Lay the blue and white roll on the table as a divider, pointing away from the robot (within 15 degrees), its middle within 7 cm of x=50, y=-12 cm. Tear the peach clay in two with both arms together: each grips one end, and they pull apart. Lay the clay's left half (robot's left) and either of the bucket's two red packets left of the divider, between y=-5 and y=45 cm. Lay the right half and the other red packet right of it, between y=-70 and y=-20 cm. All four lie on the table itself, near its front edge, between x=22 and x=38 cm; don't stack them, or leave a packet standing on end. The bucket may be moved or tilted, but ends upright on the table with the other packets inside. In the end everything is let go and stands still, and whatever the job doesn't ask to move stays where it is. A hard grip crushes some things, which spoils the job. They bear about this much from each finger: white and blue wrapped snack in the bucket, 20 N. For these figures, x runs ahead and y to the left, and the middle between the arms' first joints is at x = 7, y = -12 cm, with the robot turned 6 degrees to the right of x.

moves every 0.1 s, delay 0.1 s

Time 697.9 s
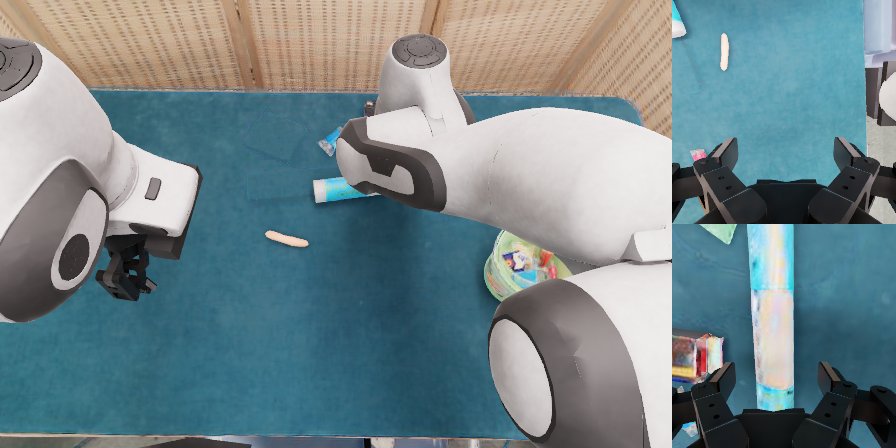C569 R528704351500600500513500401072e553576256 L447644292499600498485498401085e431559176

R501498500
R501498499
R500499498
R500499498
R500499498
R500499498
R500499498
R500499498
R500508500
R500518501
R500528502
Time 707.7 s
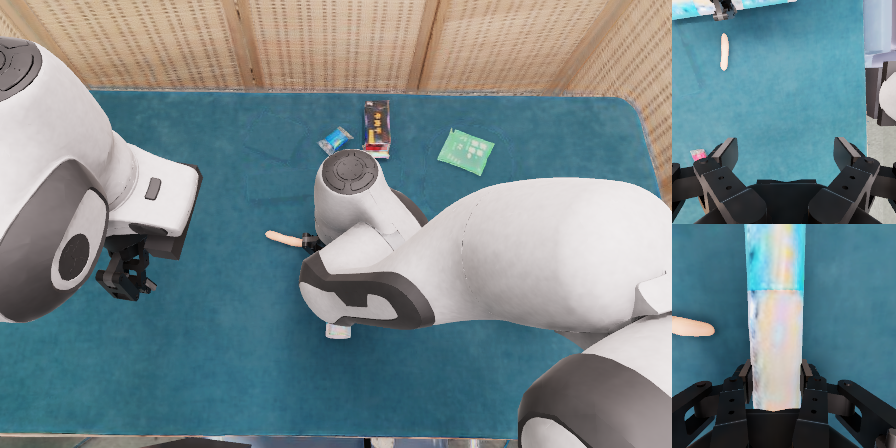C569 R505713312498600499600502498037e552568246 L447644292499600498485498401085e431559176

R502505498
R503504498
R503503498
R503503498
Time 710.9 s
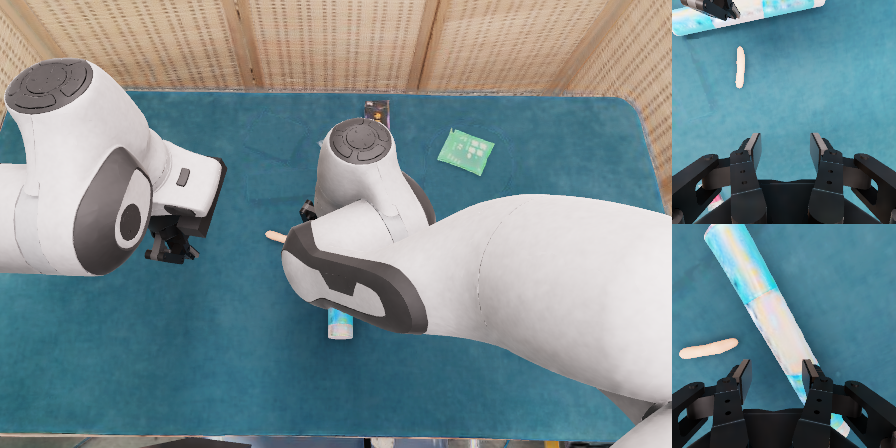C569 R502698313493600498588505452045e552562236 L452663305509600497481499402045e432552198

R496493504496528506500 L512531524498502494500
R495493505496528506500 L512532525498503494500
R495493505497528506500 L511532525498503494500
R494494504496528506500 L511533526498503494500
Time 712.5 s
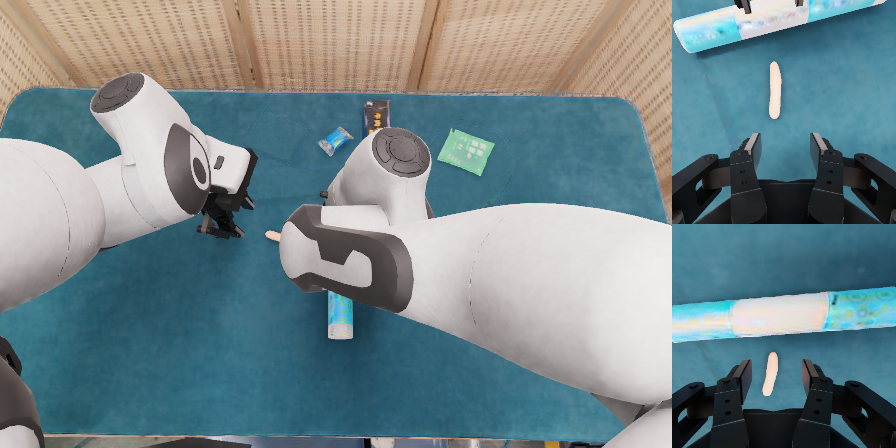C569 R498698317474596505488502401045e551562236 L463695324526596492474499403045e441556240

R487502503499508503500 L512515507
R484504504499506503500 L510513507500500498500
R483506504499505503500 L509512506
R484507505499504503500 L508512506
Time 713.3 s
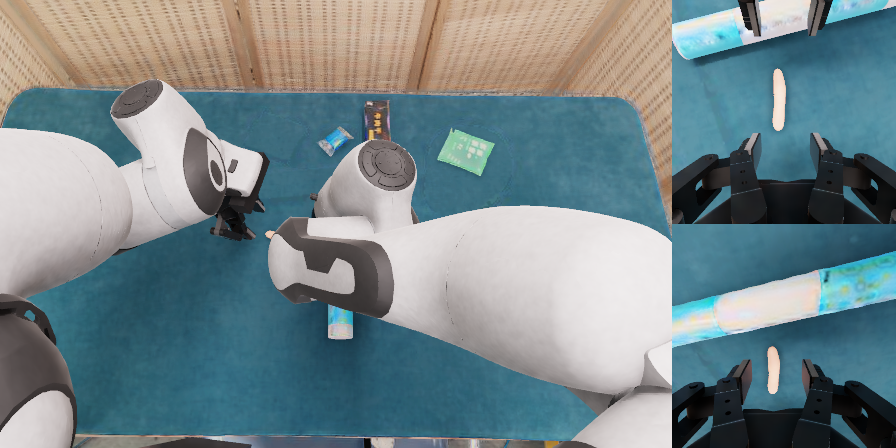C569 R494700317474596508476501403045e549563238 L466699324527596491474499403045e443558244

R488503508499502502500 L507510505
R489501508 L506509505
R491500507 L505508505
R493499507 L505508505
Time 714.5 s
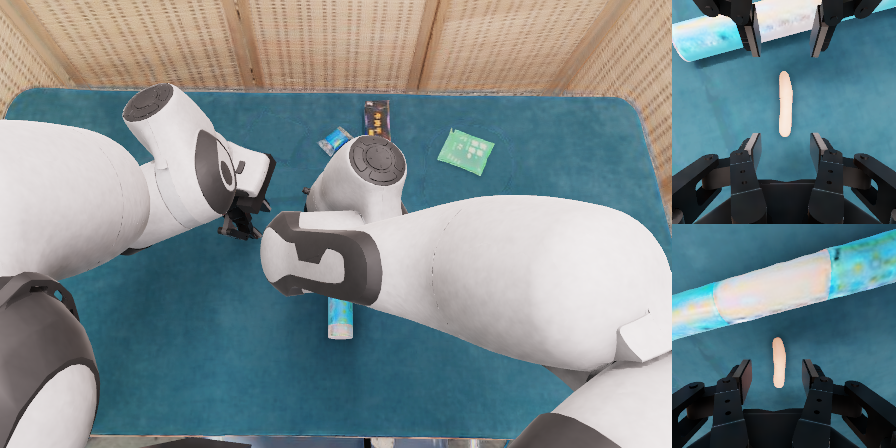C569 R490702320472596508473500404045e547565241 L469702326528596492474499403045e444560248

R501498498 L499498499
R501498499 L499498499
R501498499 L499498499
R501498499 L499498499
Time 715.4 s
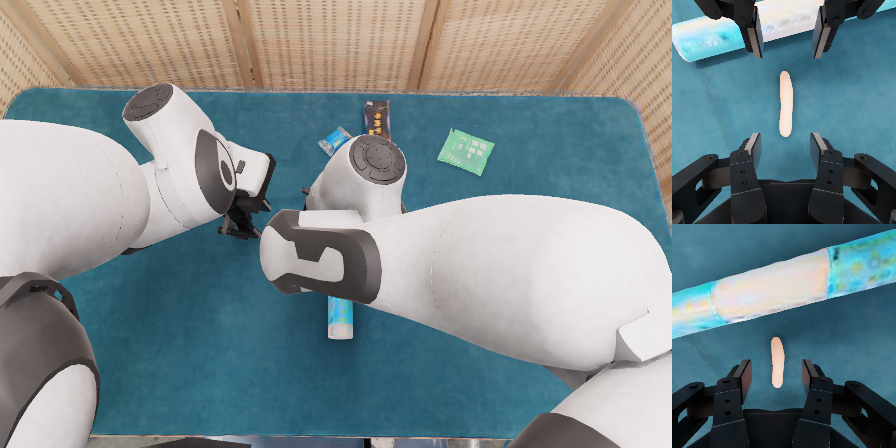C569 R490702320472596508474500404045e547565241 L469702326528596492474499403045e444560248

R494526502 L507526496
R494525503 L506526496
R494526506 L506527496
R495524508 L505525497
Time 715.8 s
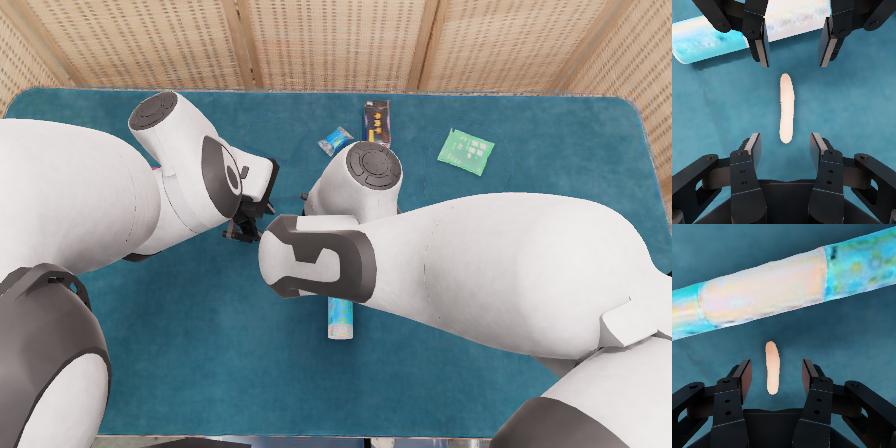C569 R489706318472596506474499403045e547567244 L470706325529596493474500403045e445561250

R495522509 L505522498
R495520509 L504520499
R496519509 L504519500
R496518508 L504518501
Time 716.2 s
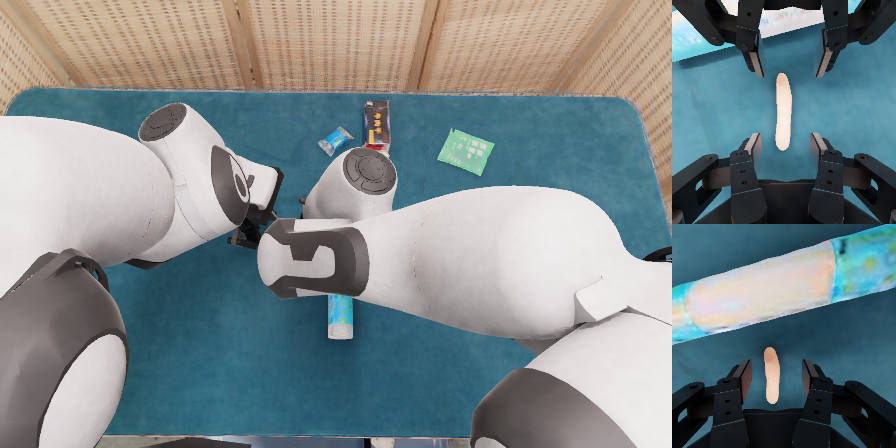C569 R488710319472596506474498404045e546570247 L471710324528596492474500403045e446563253

R496517508 L504517501
R496517508 L505517502
R497514508 L504515502
R498511507 L503512503
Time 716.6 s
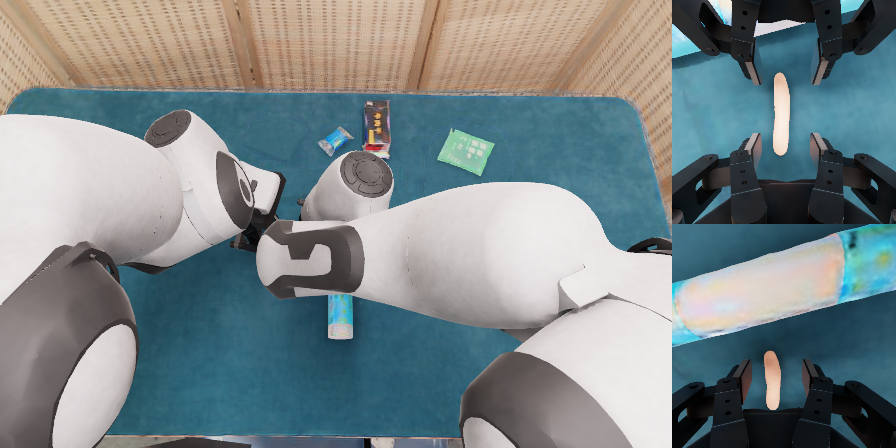C569 R487713319471596506473498404045e545572249 L472713324528596492474500403045e447564255

R499509507 L503510504
R499508507 L502508504
R499507506 L502508504
R499507506 L502508504
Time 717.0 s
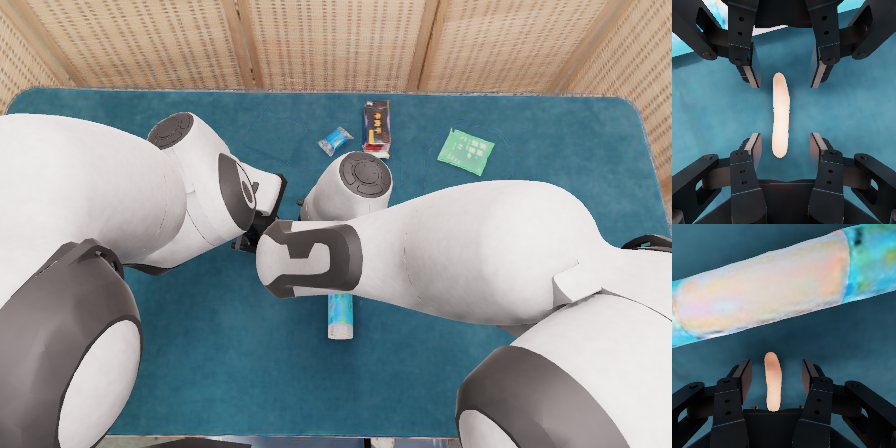C569 R487714320471596506473498404045e545572250 L472714324528596492474500403045e447565256

R499507505 L502507503
R499506503 L501506503
R500503502 L500504502
hold
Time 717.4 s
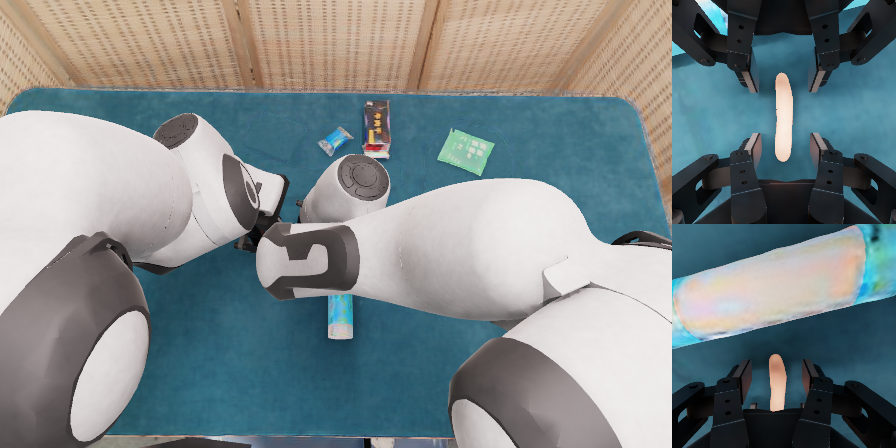C569 R487716321472596507474500403045e544574251 L473716324527596492474499403045e448566257

hold
R500497500 L499497500
R500498499 L500497499
R501498499 L500497499
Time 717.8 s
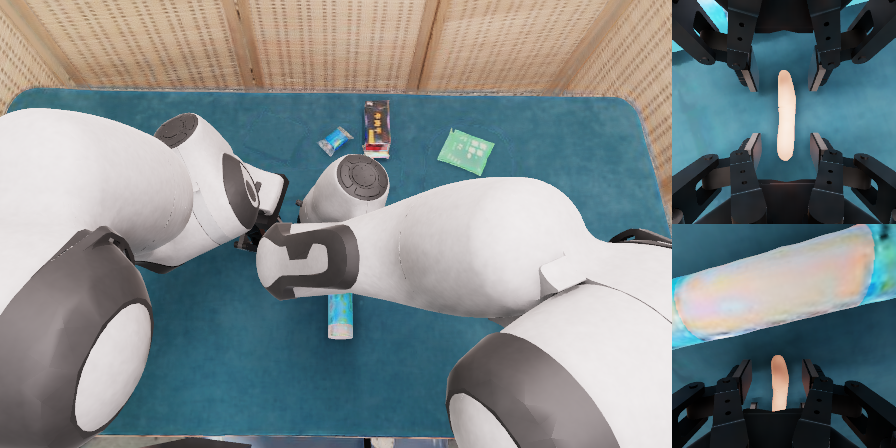C569 R487716321472596508474500403045e544574252 L472716325528596492474499403045e448567258

R501498498 L501497498
R501498498 L500497498
R501498498 L500497498
R501498498 L500497499
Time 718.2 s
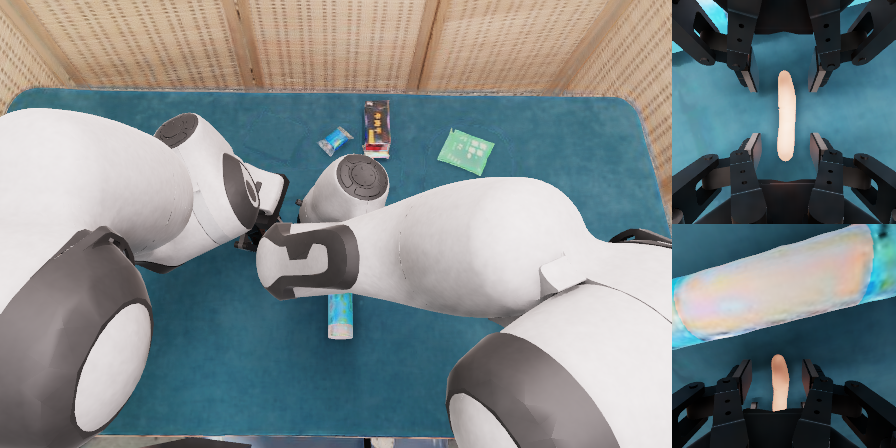C569 R487716321472596508474500404045e544574252 L473716325528596492474499403045e448567258

R501498498 L500497499
R501498498500500500460 L500497498500501500460
R501498498500500500460 L500497498500501500460
R501498498500500500460 L500497498500501500460
R501498498500500500472 L500498498500501500471
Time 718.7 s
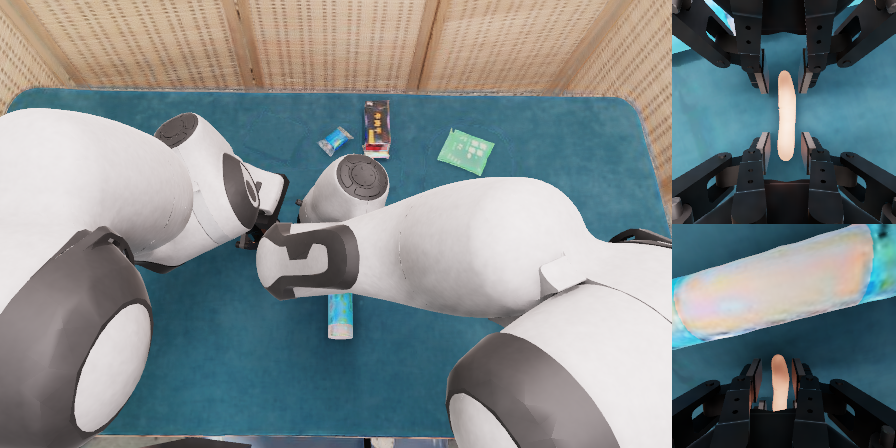C569 R487716321472596508474500404020e544574252 L473716325528596492474500404021e448567258

R501498498500500500488 L500498498500500500487
R501499498500500500489 L500499497500500500489
R501499498500500500489 L500499497500500500489
R501499498500500500489 L500499497500500500489
L499499497
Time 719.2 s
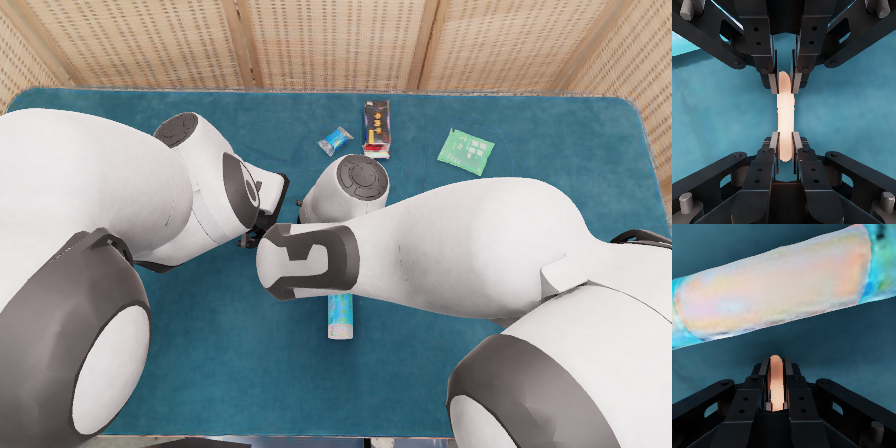C569 R487716321472596508474500404011e544574251 L473716325528596492473500404011e448566258

L499500498
hold
hold
R500490502 L499490500
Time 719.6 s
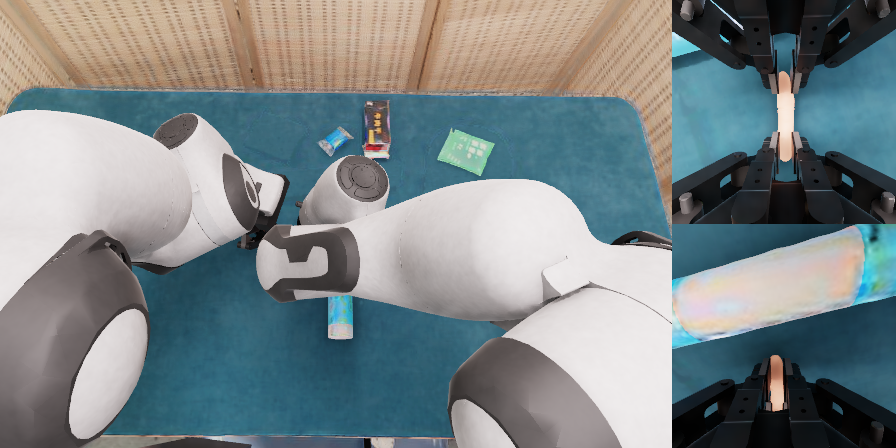C569 R487715320472596508474500403011e544573251 L473715324528596492473500404011e447566257

R500479502 L499480500
R504472501 L496473501
R507469498 L492469500
R512471496 L487472500
R516476493 L481477501
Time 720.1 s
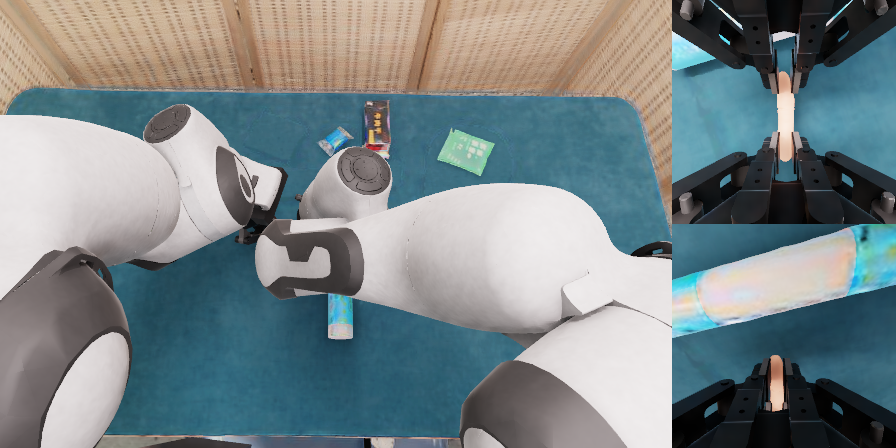C569 R487710321472596509474502403011e545571248 L473710325529596494473502404011e446563254

R521482492 L476482502498499502490
R525485491497501500490 L472485503498499503490
R519491493 L477491502498499502490
R512494495 L485494500498499502490
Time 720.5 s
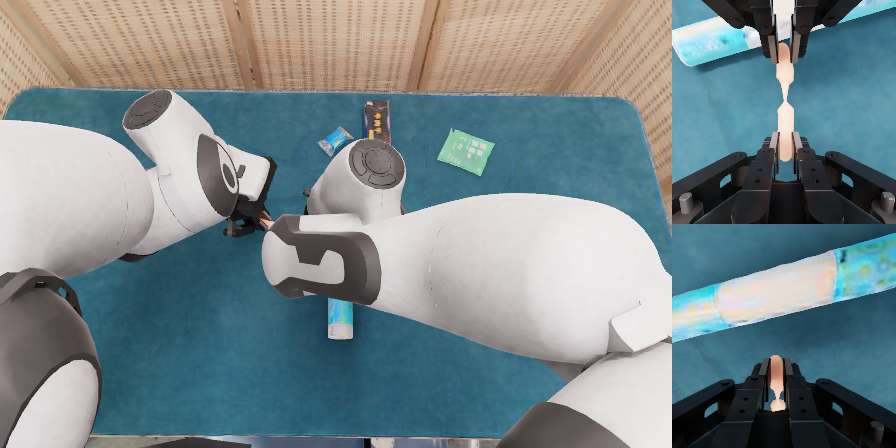C569 R492703320473596509473502404011e547566242 L469703326530595494473502404011e444560249

R504497496 L492498499
R498499496 L496500498498501502490
R497499497499498502490 L497501499498501502490
R497499498499498502490 L497501499498501502490
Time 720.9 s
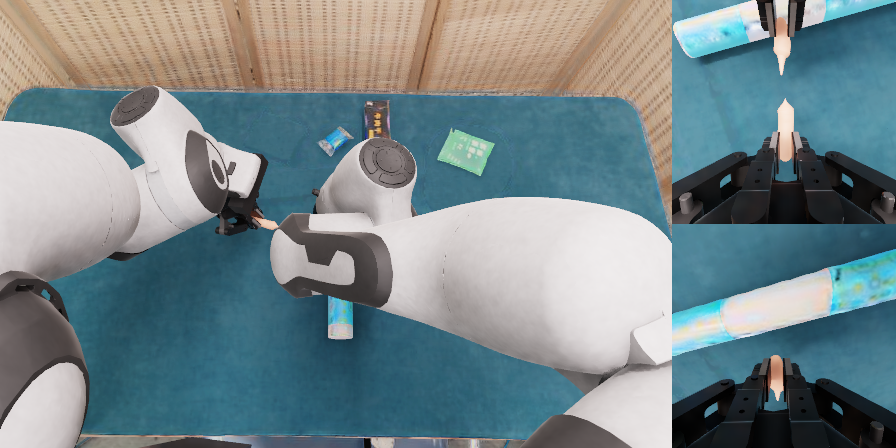C569 R494702320474596509472501404011e549565241 L467702326530595494474502403011e443560248

R498499499 L498500501
L498500502
L500500503
L501499503
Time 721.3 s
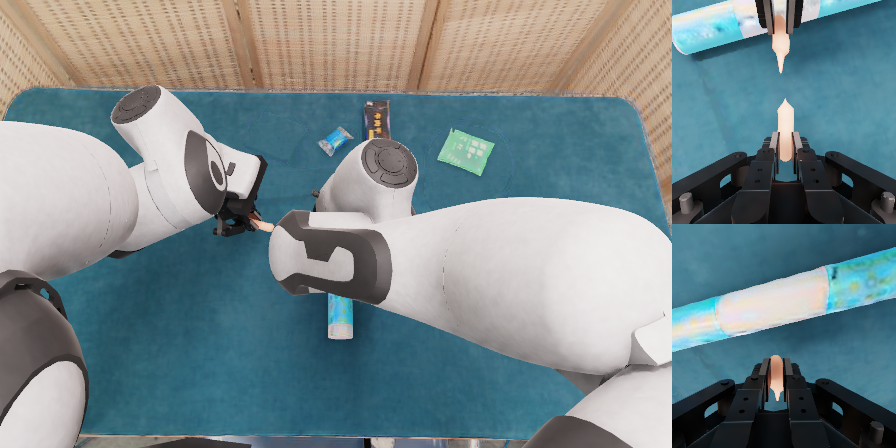C569 R494702319472596508474500404011e549565240 L465702326528596492473500404011e443560248

R499499502 L503499503
L503500503
L502500502
hold
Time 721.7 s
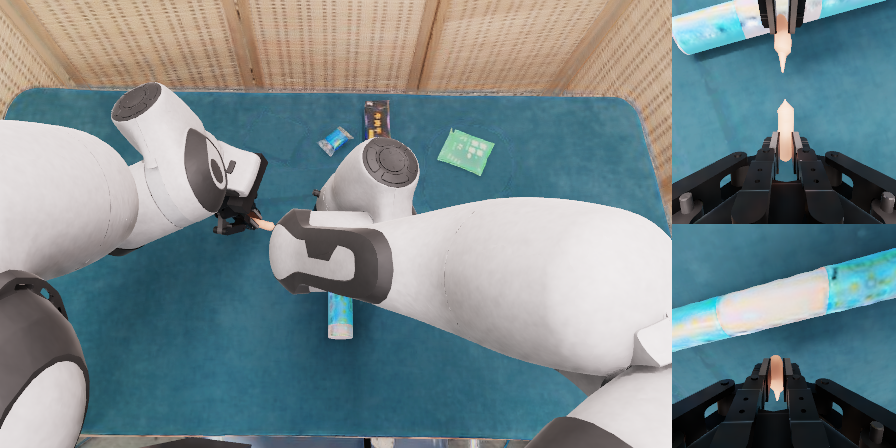C569 R494702319472596508474500403011e549564240 L466701326528596492473500404011e443560248

hold
L499502500
L500502500
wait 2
R503491497 L489502490
R506481493500499500490 L478503480
R509472490 L468503470
R510473490500498500490 L470502470
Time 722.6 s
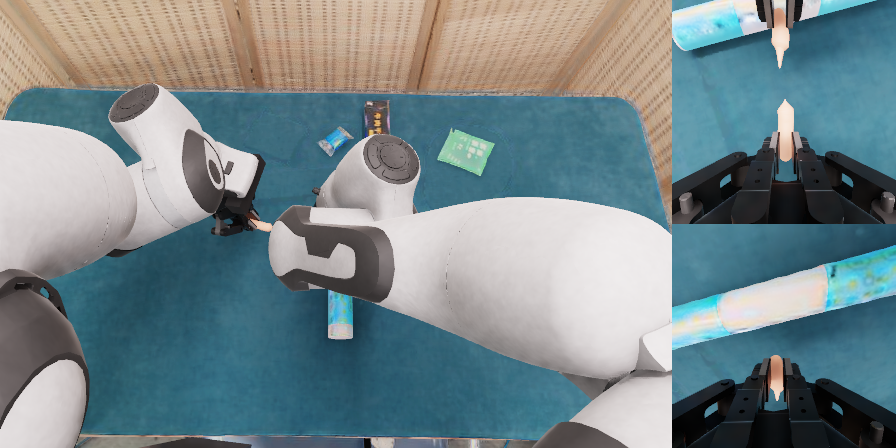C569 R494700319471596507474499403011e549564239 L464702325528596491474499403011e442560247

R517481482501497499490 L467498467
R523491475501495499490 L466495466
R528499468501494498490 L463494463503501499490
R525502472500496498490 L469494469503501499490
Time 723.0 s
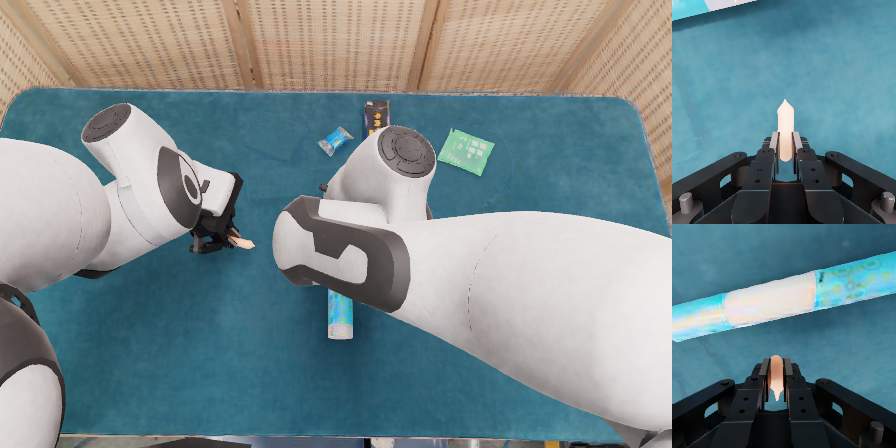C569 R496694316470595506478499403011e550560233 L455704317528596489474497404011e440558245

R527503471501496498490 L468494468504501500490
R527504470501495499490 L467495467504501500490
R530505467501494499490 L463496463504501500490
R527504473501495498490 L469496468504501500490
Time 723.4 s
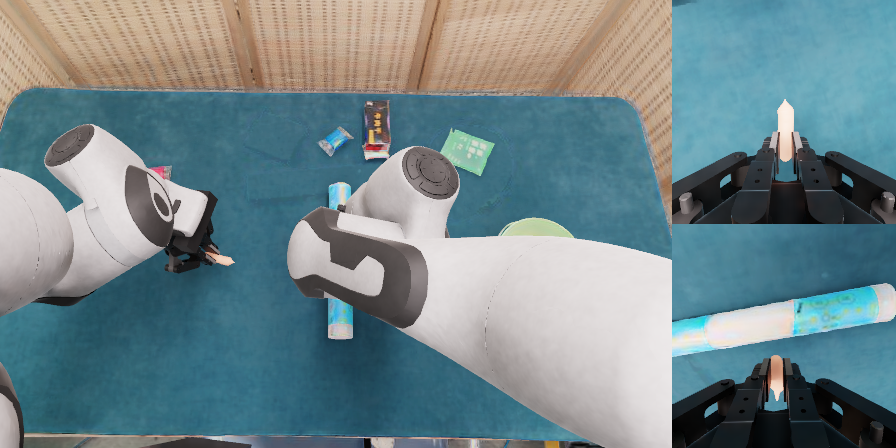C569 R503696308469595504483498402011e552558229 L446704309528595489474497403011e437556240

R528504472501495498490 L467496467504501500490
R528504471502495498490 L466496467504501501490
R530504468502494498490 L463497464504501501490
R526503473501495498490 L469496470504501501490
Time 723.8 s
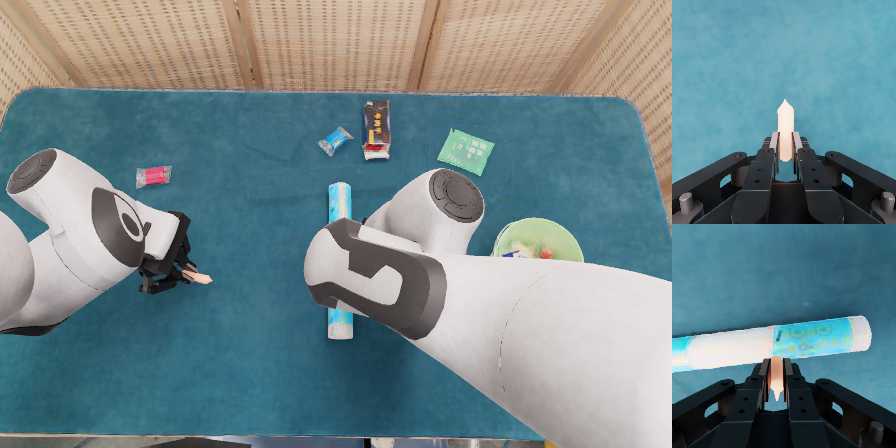C569 R508698302469595502487498401011e552556225 L438704302529595489474497403011e434555236

R528503472501495498490 L469496469504501500490
R528503471501495498490 L468496468504502500490
R530504468502494498490 L464497464504502501490
R526503473501496498490 L471496470504502501490
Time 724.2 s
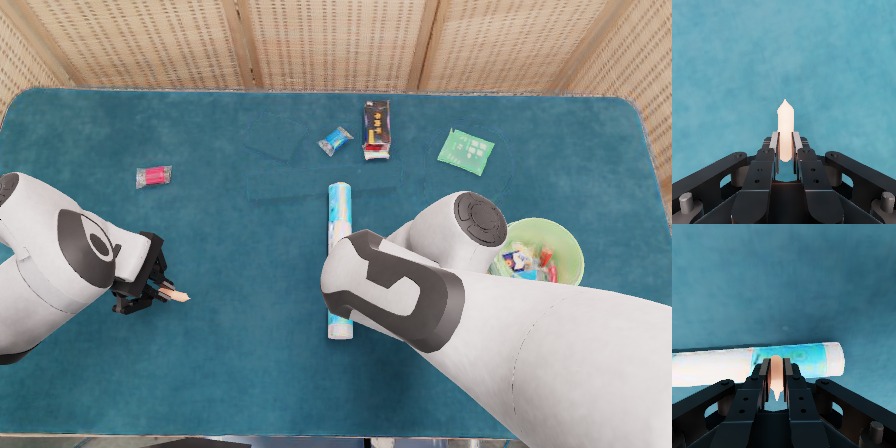C569 R516700294469595501494499400011e553555221 L427705293528595489474496403011e431553231

R527503472501496498490 L470496469504501500490
R528503472501495498490 L470496468504501500490
R531504469501494498490 L466497465504501500490
R528503474501495498490 L473497470504501500490
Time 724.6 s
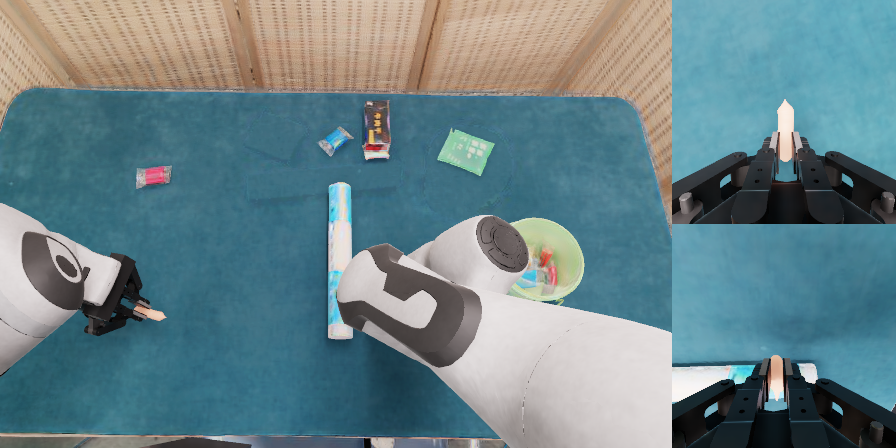C569 R522702286469595499499499400011e553554217 L418705285528595489474496403011e429553226

R528504474501496498490 L473497469504501500490
R528506475501496499490 L473497468504501500490
R528507474501495499490 L471497467504502500490
R526507477501496499490 L475497471505501499490
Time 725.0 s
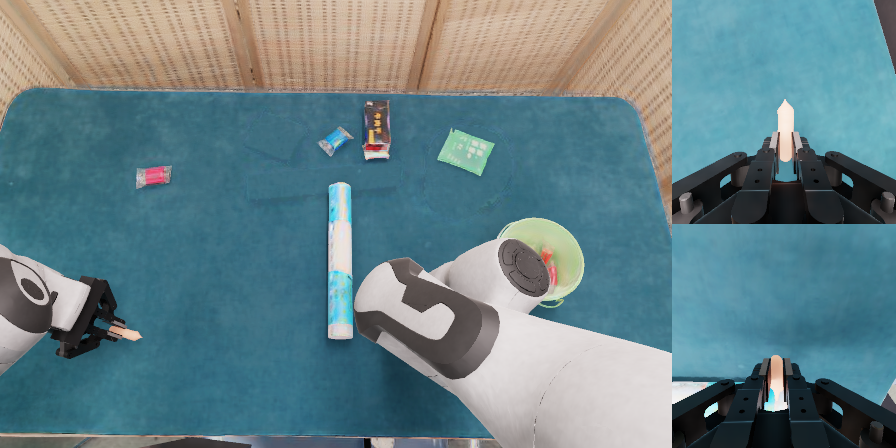C569 R528705279470595498504499400011e553553214 L409706276528595489474496403011e426552223

R521511483501497498490 L483504478505501499490
R516513489 L490510485504501499490
R513514493 L495514489503502500490
R512516495 L496517492503501501490
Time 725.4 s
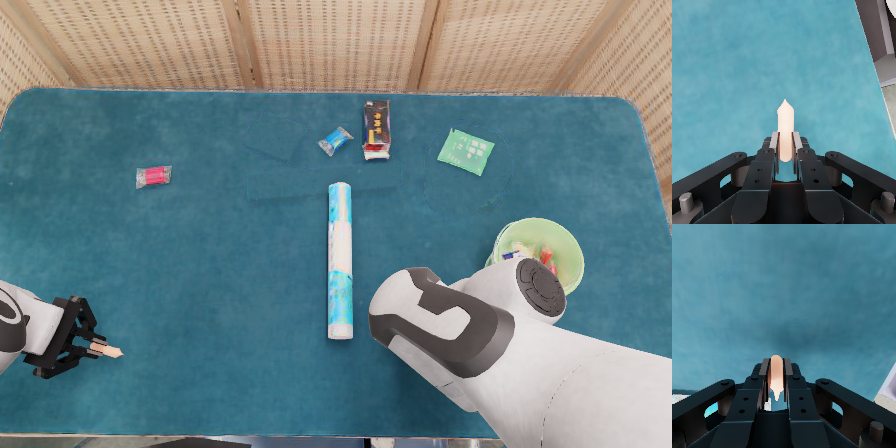C569 R532707274469595497507499400011e553553214 L403707270529595490474498403011e425552221

R510518496 L495519493
R509519496 L495520493
R508519496500499498490 L495519493
R507519497 L495518494
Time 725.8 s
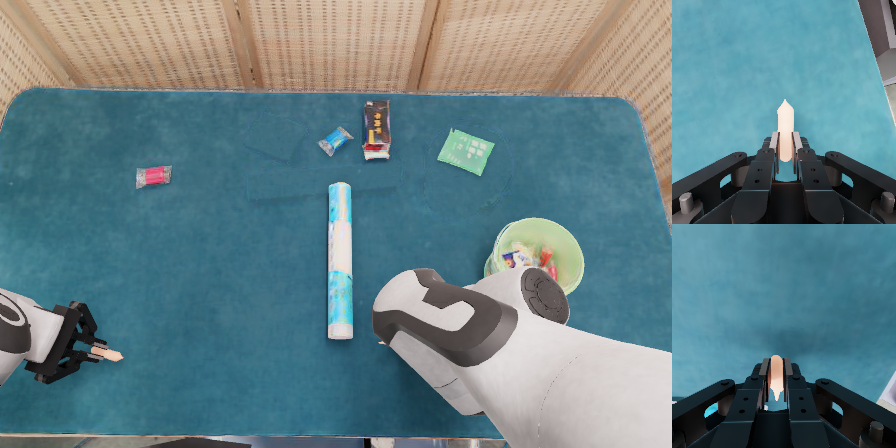C569 R533710273469595498508500400011e553554216 L402710269529595492474499403011e424553224

R507518498 L495517495
R506517500 L495516497
R505514501 L496513499
R504511503 L496510500
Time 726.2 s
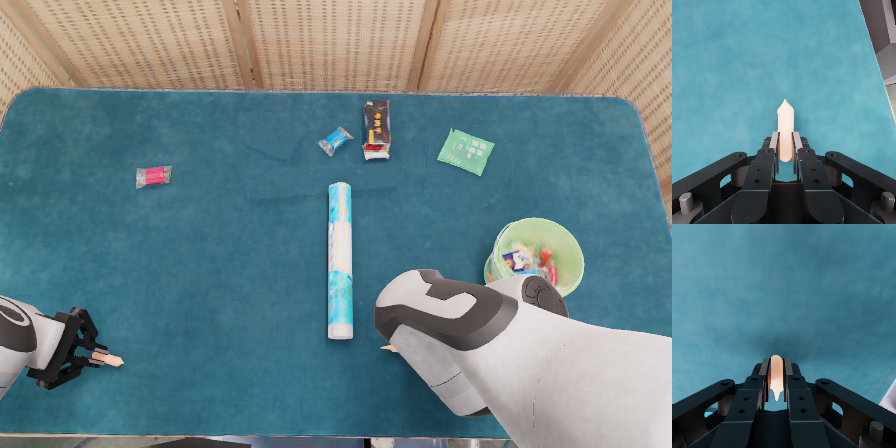C569 R534712272469595498508500400011e554554219 L401712267529595492474500403011e423554228

R503509503 L496508501
R504508503 L497507502
R504508503 L497506502
R503507502 L497506502
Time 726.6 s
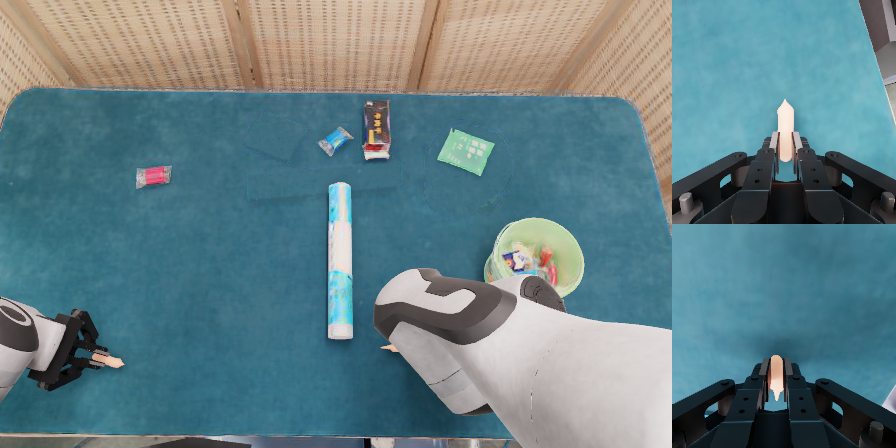C569 R535713272470595498508501400011e554555221 L401713267529595492474499403011e423554230

R502506501 L498506501
R501504501 L499505501
L499503501
hold
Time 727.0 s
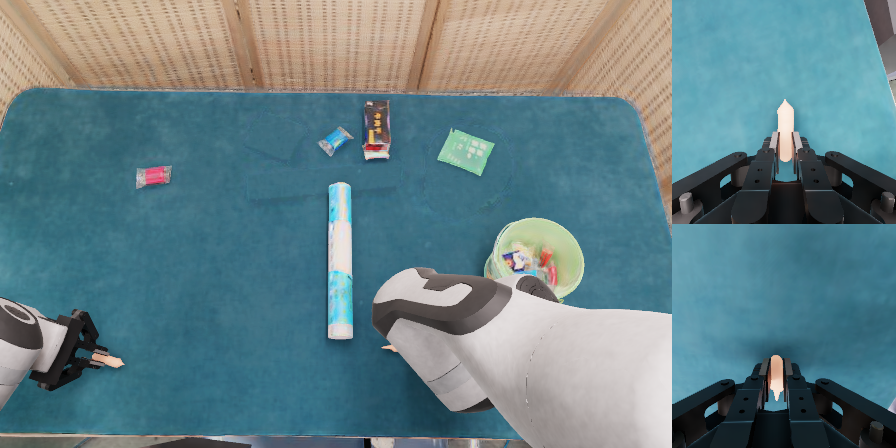C569 R535715272471596497508500400011e555556224 L400715267528596492474500404011e423554231

R500498500
R500497500
R500497499
R499497499
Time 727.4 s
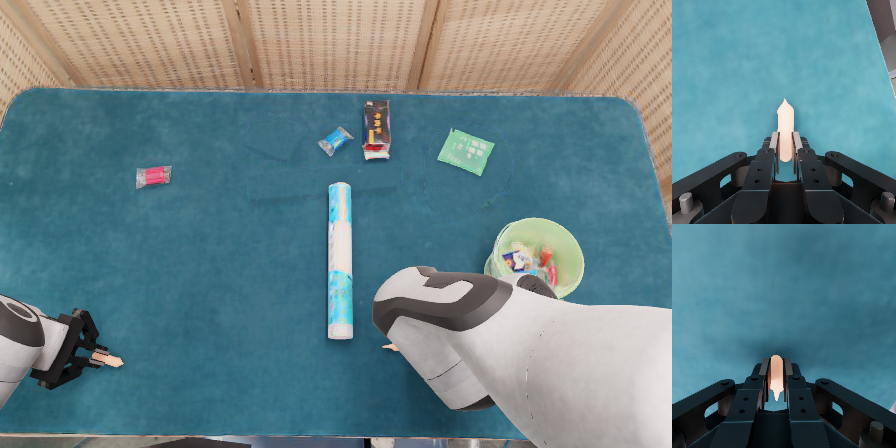C569 R535715272471596497508500400011e555556225 L400715267528596492473499404011e423555233

R499497499
R499497499
R500497499
R500497500
R501497500
R500497500
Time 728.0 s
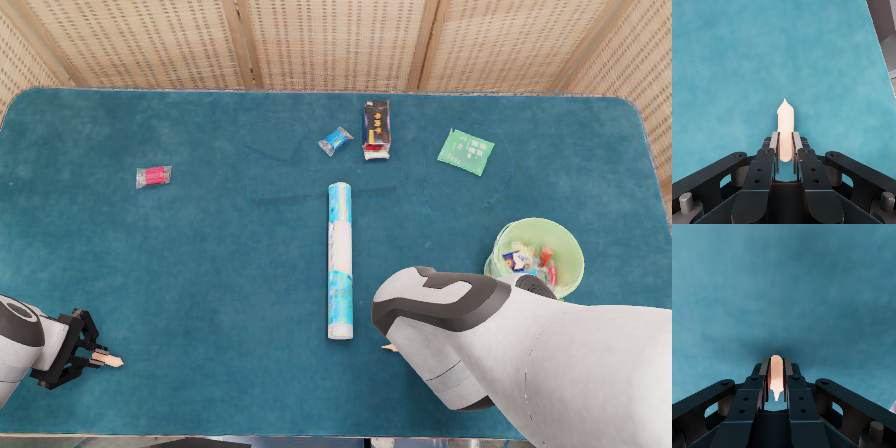C569 R535715272471596497509500400011e555556225 L400715267528596492473499404011e423555233

R500497500500500500521 L501499500501500499521
R500498499500500500521 L501499500501500499521
R500498498500500500521 L501499500500500499521
R500499498499500500511 L501499499500500500512
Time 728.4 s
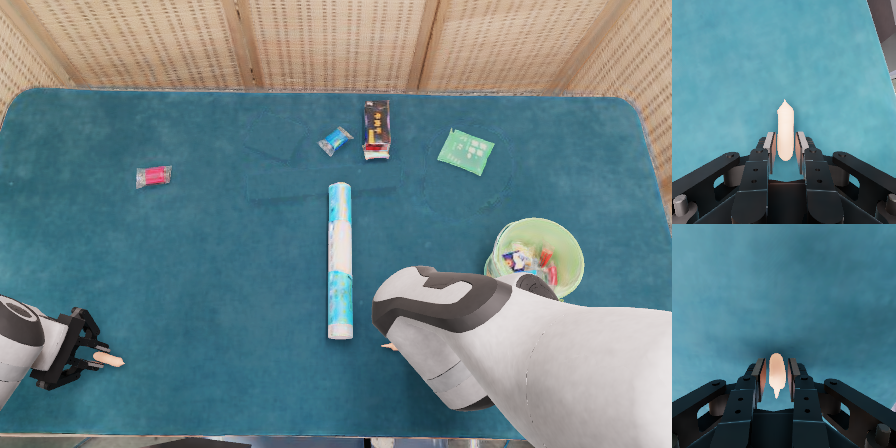C569 R535715273471596498508500400021e555556224 L400715267528596492473500404020e423555233

R500500497
R500500497
R501501497
R501500498
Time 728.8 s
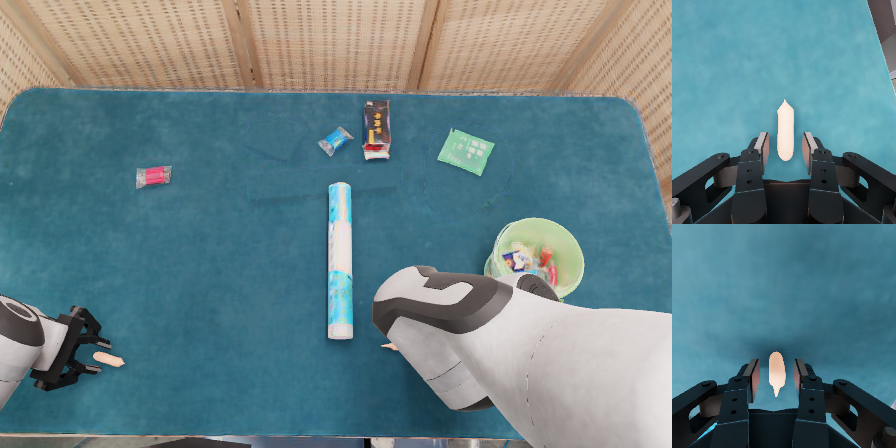C569 R535715273471596498508500400032e554556224 L400715267528596492473500404032e423555233

hold
hold
hold
R500485500 L501497500
